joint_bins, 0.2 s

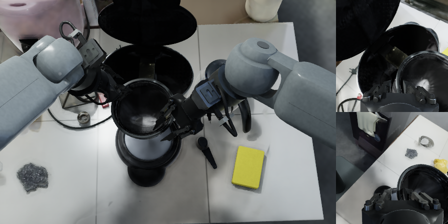R joints 51 48 -82 97 48 -5 -63, 426 13 276, -14 55 -82, 80 55 23, 30. L joints 100 72 -50 -94 -116 22 26, 545 89 270, 26 -38 -89, -83 -56 0, 29. Camera 121 4 1244, 35 -1 -94, -3 -100 0

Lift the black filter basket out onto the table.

129 126 128 131 128 127 128 82 129 128 128 130 129 128 130 83
